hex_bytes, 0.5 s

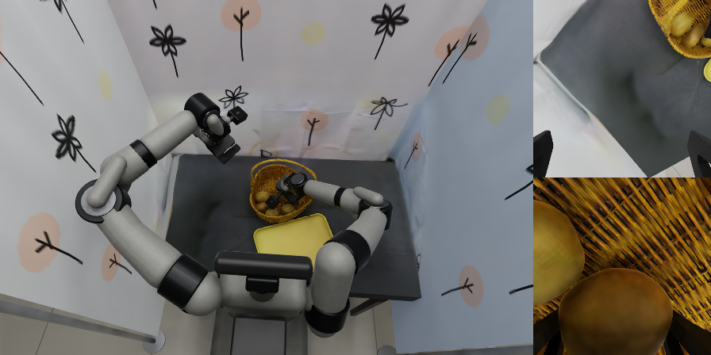R 127 1164 598, 16 98 10, -65 3 76, 62. L -124 778 562, 2 96 29, 71 19 -68, 89. Camera 1197, 2 86 51, 100 -2 0

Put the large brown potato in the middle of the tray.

8658226E080080080060D800800800800800800025
